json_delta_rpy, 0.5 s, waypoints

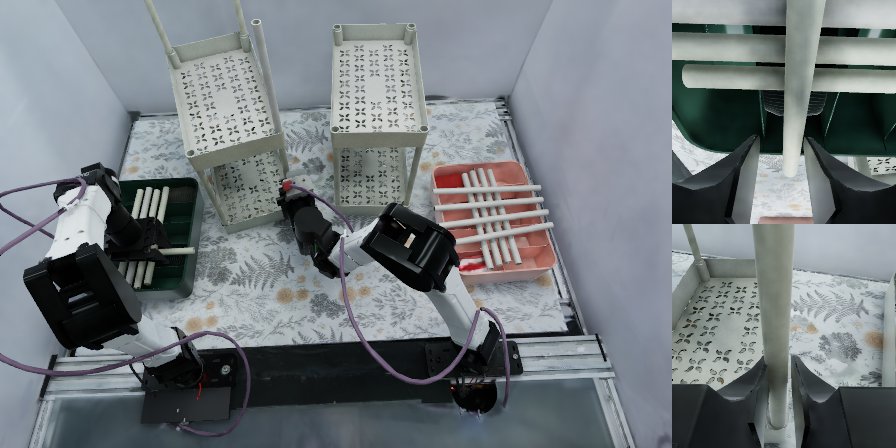R 399 82 126, 96 28 5, 28 -96 0, 14. L 241 367 106, -2 -1 -100, 100 2 -2, 34. Camera -173 -25 929, 49 0 -87, -4 -100 -2

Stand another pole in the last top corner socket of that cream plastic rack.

{"right": {"grip": 0.00}, "left": {"position": {"x": 6.6, "y": -1.6, "z": -19.2}, "rotation": {"roll": 0.8, "pitch": -1.8, "yaw": -0.5}, "grip": 0.38}}
